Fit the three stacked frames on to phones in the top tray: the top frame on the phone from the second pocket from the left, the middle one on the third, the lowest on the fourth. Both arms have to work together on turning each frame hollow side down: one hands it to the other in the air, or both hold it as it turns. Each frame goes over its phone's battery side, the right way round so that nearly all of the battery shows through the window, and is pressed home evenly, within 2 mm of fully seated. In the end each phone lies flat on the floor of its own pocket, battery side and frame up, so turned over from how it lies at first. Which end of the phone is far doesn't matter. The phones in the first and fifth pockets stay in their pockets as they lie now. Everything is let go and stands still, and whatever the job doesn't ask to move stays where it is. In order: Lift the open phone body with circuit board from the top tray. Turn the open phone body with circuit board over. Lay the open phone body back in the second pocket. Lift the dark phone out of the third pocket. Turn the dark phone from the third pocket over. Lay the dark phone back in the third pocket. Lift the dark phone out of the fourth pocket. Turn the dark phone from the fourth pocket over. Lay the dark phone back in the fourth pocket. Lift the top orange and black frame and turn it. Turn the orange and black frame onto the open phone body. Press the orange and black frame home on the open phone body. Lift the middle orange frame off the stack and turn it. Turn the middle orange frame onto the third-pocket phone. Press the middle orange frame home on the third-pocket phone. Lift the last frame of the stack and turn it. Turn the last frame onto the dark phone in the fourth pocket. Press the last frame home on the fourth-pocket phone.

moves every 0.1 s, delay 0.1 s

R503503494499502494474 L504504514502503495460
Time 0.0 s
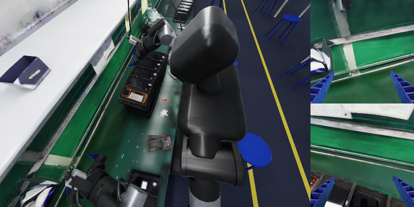C559 R451635420419558499498500600104e551636423 L415637262415529545548502588104e530641210

R507505488498504489474 L508507529505505490460
R506503487499503489485e491471518 L509506532505506490460
R506504486499503488500e493466520 L509506532505506490461
R507507487499504487500 L509508533505506489473
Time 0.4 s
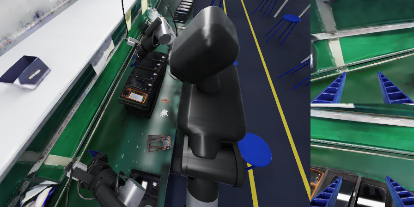C559 R454637415428569501504503600078e547628427 L418640272423536552552490585051e524641210

R507506487499503488500 L509507532504506490489
R507505487499503488500e486469510 L510506531504506490500
R507505486498504487500e486464511 L511505533505507489500
R506505489499504489500 L510504530505506490500
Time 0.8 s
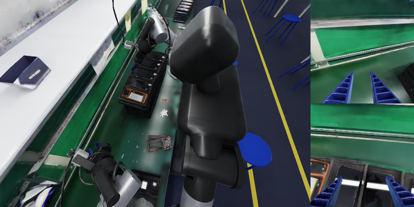C559 R457640409442581502510505599078e540617432 L422642285434543561557476579033e516640211

R507505488499504488500 L511502529505506490500
R508506486498504487500e479476500 L514501532505506488500
R506504487498503489500e484475501 L512500528504505490500
R507504490499504488500 L513499528505506490500
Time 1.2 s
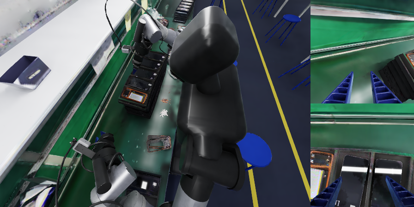C559 R461642404457590503517505598078e533608432 L427643298446547570558461571033e508639214

R508506486499504487500 L515499531506507488500
R506505486498503489500e483482495 L513498528505506490500
R507505487498504488500e485478496 L514496527504505490500
R507505488499505487500 L517494530505506488500
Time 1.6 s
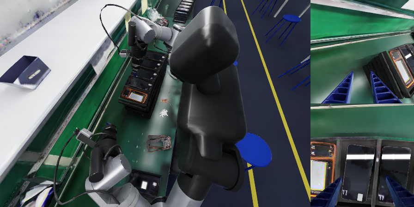C559 R464645398474597502523504597078e525602430 L433642309460549577557447563033e500639218

R506505489499504488500 L515494527505506490500
R507505487498504488500 L514493525505506490500
R508505486498505487500 L517490528505506488500
R507505488499504489500 L514490524505505490500
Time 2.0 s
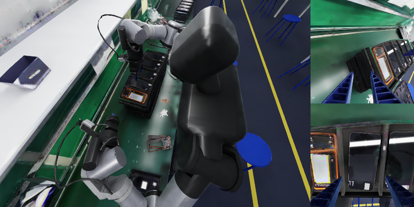C559 R468647393492600500530502595078e519596427 L440639321475548584553434554033e493639223

R503502495500502494500 L515489524505506490500
L516489524505506489500
Re504484502 L514488522504505491500
Re505481503 L508494512502503494500
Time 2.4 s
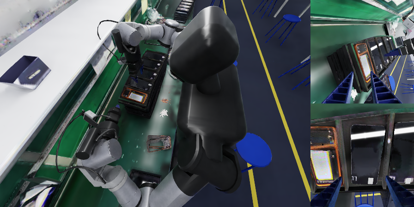C559 R469648390500600500532500595078e515593425 L446634331489545589546423544033e488638229

R499499503 L506494509502503495500
L507494510502503495500
L507493510502503495500
Re505481502 L506494508502502496500
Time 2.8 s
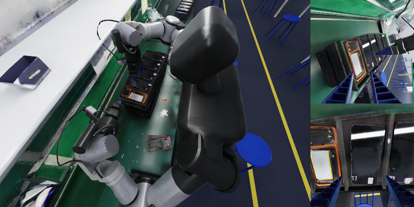C559 R469648391500600500532500595078e516589425 L449632335496542591542419540033e485638233

Re506478502 L504496507502501497500
R500500503 L504497506501502497500
R500501499 L504496505501502497500
L503497504501501497500
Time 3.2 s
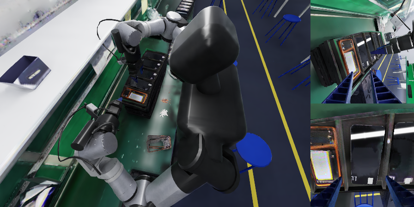C559 R469648391500600500532500595078e517585426 L451630338500540591540416537033e483638235

Re504484500 L504498504
Re505482500 L504497505501501498500
R500499502 L503498503
hold
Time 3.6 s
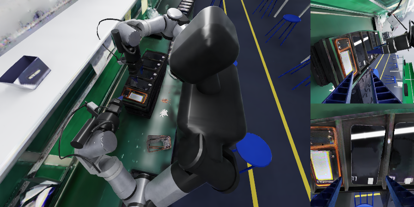C559 R469648391500600500532500595078e518582425 L452628339502539592538414536033e483638236

hold
hold
hold
hold
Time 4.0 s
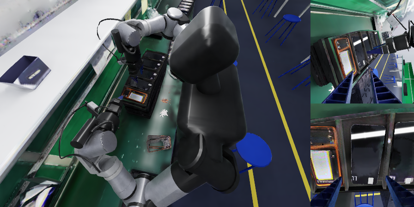C559 R469648391500600500532500595078e518581425 L452628339502539592537414535033e483638236

hold
hold
hold
R501513502503502499500
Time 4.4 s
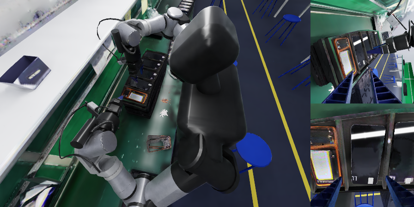C559 R469648391500600500532500595078e518581425 L452628339502539592537414535033e483638236

R501524503505503498500
R503520500503502498500
R503517501503502499500
R502518502504503499500
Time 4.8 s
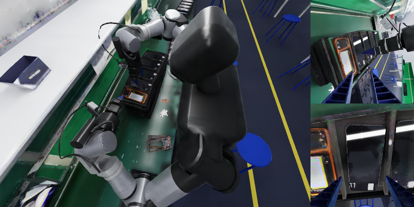C559 R469654391502600505535495593078e516583425 L452628339502539592537414535033e483638236

R503519501504502498500e494500495
R502514500503502498500e495496496
R501509500
R500508500
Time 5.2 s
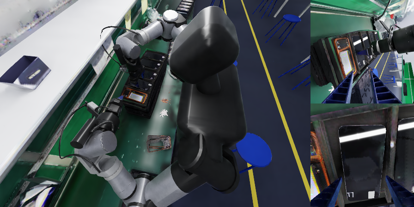C559 R470661392504599510538490592078e514583423 L452628339502539592537414535033e483638236

R500507501
R501507501
R501505501
R502504502
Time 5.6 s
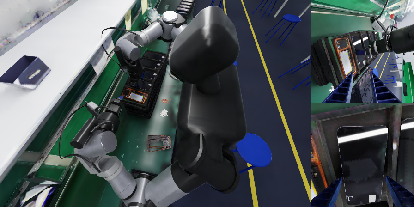C559 R470663392504599510538490592078e514584424 L452628339502539592537414535033e483638236

R501504501498500501500
R501504501495500502500
R501503500495500502500
R500503498495500502500
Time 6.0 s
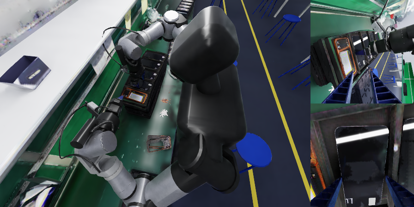C559 R470664393502600506538494592078e516584425 L452628339502539592537414535033e483638236

R500503497496500501500
R500501498
hold
hold
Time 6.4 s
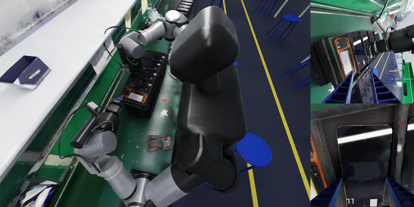C559 R470665392500600502538498592078e518585426 L452628339502539592537414535033e483638236

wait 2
R500500500499500500460
R500500500499500500460
R500500500500500500460
R500501500500500500460
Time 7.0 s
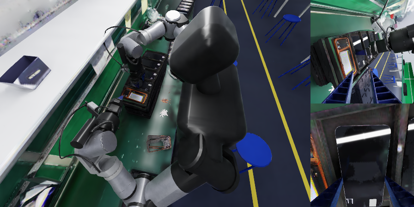C559 R470665392500600501538499592074e519585427 L452628339502539592537414535033e483638236

R500500500500500500460
R500487500
R500474500
R495464498
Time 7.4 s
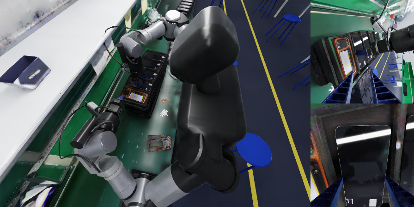C559 R471662392501600501538499592074e519584426 L452628339502539592537414535033e483638236

R494463496
R494468495
R491470490496497505490
R488469485493495508490
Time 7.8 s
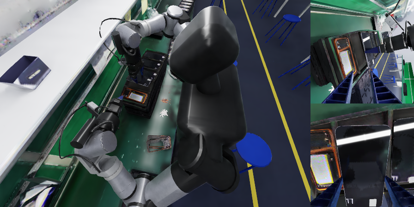C559 R469649390500600500538500593074e518579425 L452628339502539592537414535033e483638236

R489474488494496508490
R489477487494496506490 L507495513502503495500
R489475485494495506490 L514490526504505491500
R486471483494496508490 L516487531505506489500
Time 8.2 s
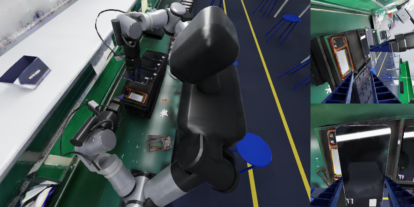C559 R465639384491599490531512594074e520576426 L454627343506537593534412533033e482638239

R486471483493496507490 L515486530506505489500
R486471484493495507490 L515486530505505490500
R487472484494496507490 L516487530505505490500
R492483489496497505490 L509491519503503494500
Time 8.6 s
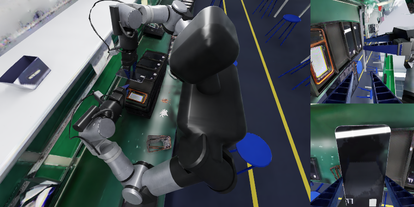C559 R460628378483597480524523594074e520574425 L461622355519528594522405524033e479639249

R496493495 L504500516
Re502494499 L503504519
Re502493499 L505505520
L503503516
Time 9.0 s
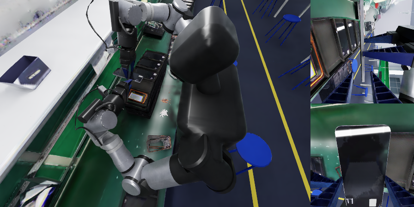C559 R458625375481595477521527594074e520572424 L464623363522526594519404522033e478640255

L502501511
L501501509
L501501508
L501501508
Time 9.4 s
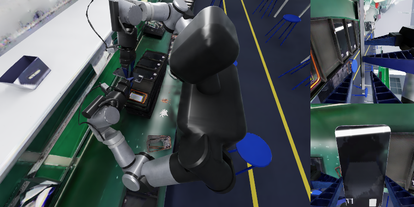C559 R458625376481596478521526594074e520571424 L465624367522526594519404522033e478640258

L500500507
L500500506
L500500506
L501500506
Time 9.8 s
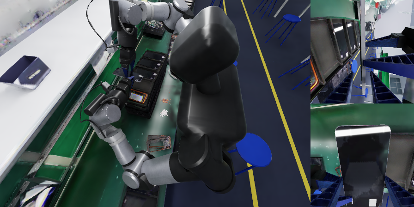C559 R458625376480595478521526594074e521571424 L466624370522526594519404522033e478640259

L500500504
L499499502501500500468
L499499501501500500468
L499498501500500500481
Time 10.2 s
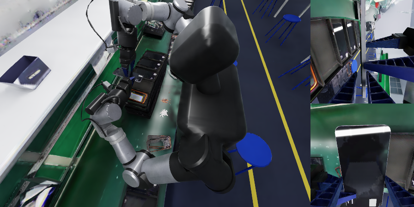C559 R458625376480595478521526594074e521571424 L466625371522526594519404522013e479640260

L498499500500499500494
L499499500500499500494
L499499500500499500494
hold
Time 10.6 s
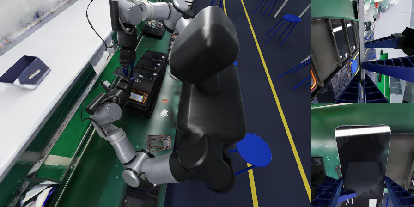C559 R458625376480595478521526594074e521571424 L466625371522526594519404522008e479640260

hold
hold
hold
R501500500500500500519
R501500500500500500519
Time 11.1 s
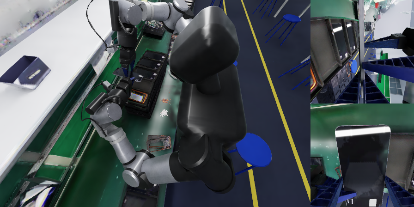C559 R458625376480595478521526594075e521571424 L466625371522526594519404522008e479640260

R500500500500500500517
hold
hold
hold
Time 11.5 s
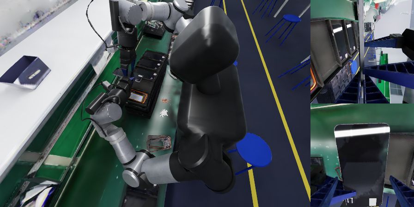C559 R458625376480595478521526594092e521571424 L466624371521526594519404522007e479640260

hold
R503486504
R506472507
R506463508
R503477505
R508492500 L500500500495495479494
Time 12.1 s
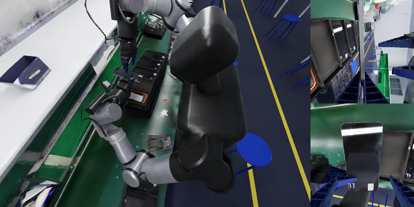C559 R460615378480595478521526594092e522568424 L466625371522526594519404522007e479641260

R517501497 L500500500491489458494
R520502495 L500501500489487452494
R520503495 L500501500489486451494e502502495
R519502496e515494504 L500499501490488456494e501501494
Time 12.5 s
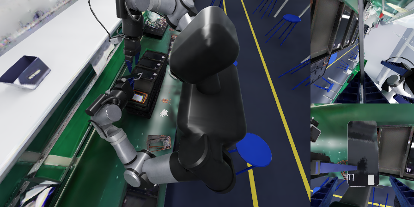C559 R466614377480595478521527594092e526567426 L466624371522526594459415533007e480642260

R516502497e513493503 L501501500492490464494
R513502498 L500501501494492471494
R507501499 L500501501496496485494
R506501499 L500500501497496487494
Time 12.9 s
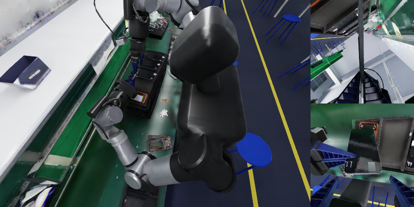C559 R472614375480595477521527594092e531565427 L466624371522526594420449532008e480642259

R506501499 L500500501496496484494
R507501499 L501501500497496485494
R506500498 L501501501497496486494
R506500498 L501501501497496486494
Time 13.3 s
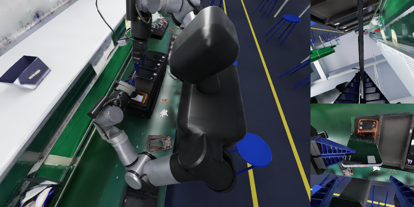C559 R475615375480595478521526594092e533565428 L466624371522526594409470529008e481643258

R506500498 L501500501497496486494
R504500499 L500500501498497490494e499498496
L500500501494493475494e499499495
L500501500490488457494
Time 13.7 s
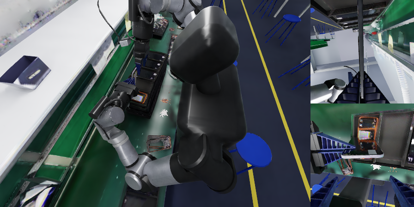C559 R477615374481596478521526594092e534565428 L465624371522526594403493524008e481643258

L501500501489487452494
L501501501489487452494
L501500501489487453494
L501500500489487452494
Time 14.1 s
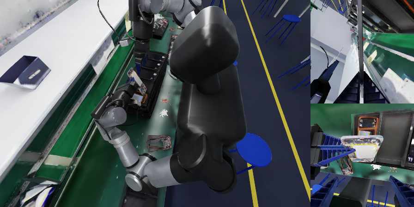C559 R477615374480595478521526594092e534565428 L465624371522526594421562501008e481643257

Re502495498 L501500501489487452494
Re502495498 L501500501489487453494
L501499501494493474494
L501499500499498495494
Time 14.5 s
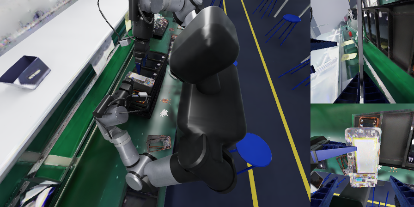C559 R477614374480595477521527594092e535564428 L465624371522526594478595478007e481643258

hold
hold
hold
hold
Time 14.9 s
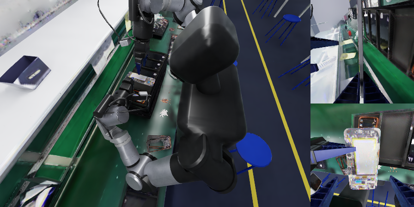C559 R477615374480595478521526594092e535564428 L466624371522527594480595478008e482643258

hold
hold
hold
R499510497
R499518494500500499500
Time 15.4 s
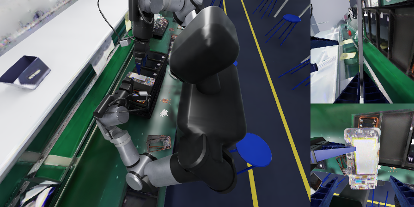C559 R476615374480595477521527594092e535564428 L466624371522526594480595478008e482643258

R500521495
R499517496499499498500
R499514497
R500509498
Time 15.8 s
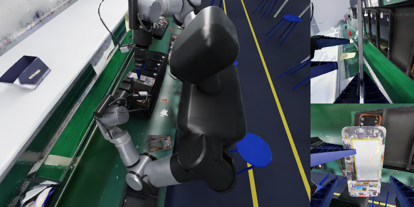C559 R476622372481595476521527594092e534565428 L466624371522526594480595478008e482643258

R500508498
R499508499
R499508499
R499507499
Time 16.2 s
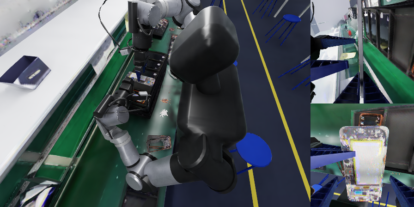C559 R475624371482595476520527594092e533566428 L466624371522526594480595478008e482643258

R500507499
R500507499
R499506499
R500504499500500499460
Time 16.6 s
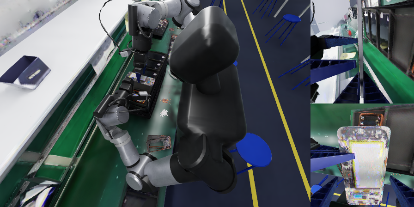C559 R475627371482595476520527594092e533567428 L466624371522526594480595478008e482643258

R500502500500500499460
R500502500500501500460
R500501499500501500460
R500501499500500500460
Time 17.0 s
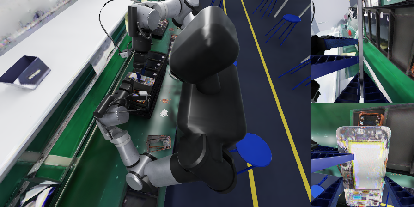C559 R475627371482596477521527594074e533567428 L465624371521526594480595478008e482643258

R500501500500500500460
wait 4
L500499500500500500526
L500500500500500500526
L500500500500500500519
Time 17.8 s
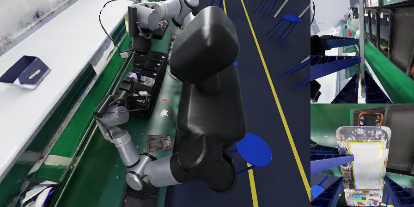C559 R475627371482595476521527594074e533567428 L466624371522526594480596478021e482643258

hold
hold
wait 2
L496497486
L493493472
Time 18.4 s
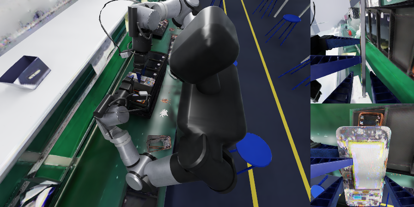C559 R475628371482596476521527594074e533567428 L466624370522526594481596478032e482643257

L489491465
L493494476
R497511509503501497490 L497498490502503511500
R495523519506502495490 L500501498505506521500
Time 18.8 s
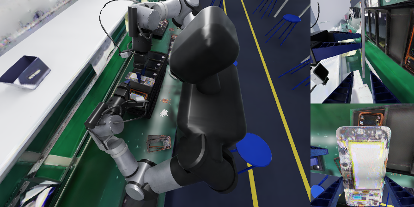C559 R475628371482596477521526594074e532567428 L463621360522526594477595479032e482642250

R495529523507503493490 L499501499505506523500
R495528523508503493490 L499501500505506523500
R495528523508502493490 L499500500506507524500
R496528522507502493490 L500500500505506523500
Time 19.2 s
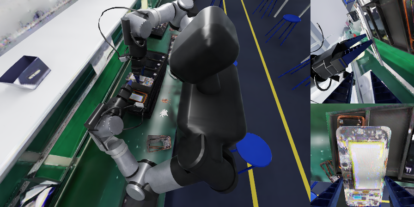C559 R472639380490599488526514595074e527570427 L463621360522526594444582490032e482643250

R496529522507503493490 L499500499505506523500
R496529522507503493490 L500500499506507525500
R496527520507503494490 L499501500505506522500
R498528512504502496490 L500501500506507527500
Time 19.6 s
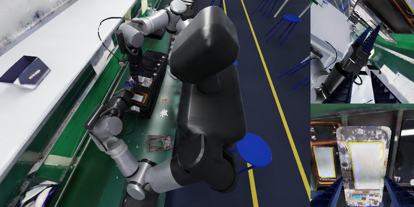C559 R470650389498600499531502595074e521574425 L463621360521526594418557503032e482643251

R500530506 L500500500508509533500
R501525503e498516503 L500500500508510535500
R502518501e499514503 L499500499508510535500
R501513499 L499499499508510535500
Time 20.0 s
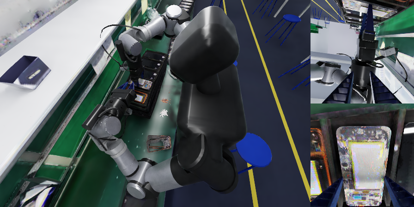C559 R470661392501600501532499595074e518579425 L463621360521526594402510519032e482643252

R500511499 L499500500508509535500
R500508500 L500500500508510535500
R501506500 L500500500508510535500
R501503501 L499499500508509534500
